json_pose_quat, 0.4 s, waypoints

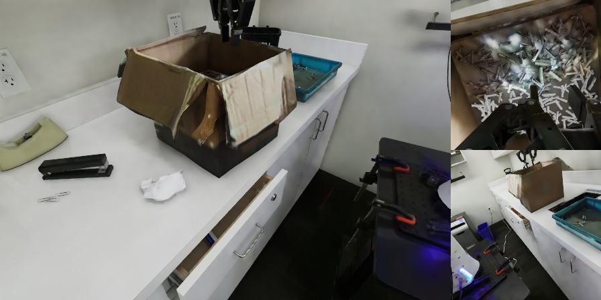R 659 86 285, 0 0 -100, -88 47 0, 39. Camera 398 623 439, 35 -68 -64, -89 -45 -1
{"arm": {"position": [0.659, 0.086, 0.285], "rotation": [0.000, 0.515, -0.857, 0.000], "gripper": 0.039}}

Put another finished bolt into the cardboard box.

{"arm": {"position": [0.622, -0.053, 0.309], "rotation": [-0.001, 0.539, -0.842, -0.002]}}
